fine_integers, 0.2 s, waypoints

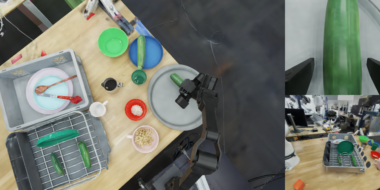R 312 -366 34, 50 -6 -86, 12 -98 14, 63. Camera 331 -94 1054, 9 -8 -99, -65 -76 0
31242,-36595,3423,29249,2387,7857,6278

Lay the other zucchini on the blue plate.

31382,-36668,2971,29254,2168,7769,5527
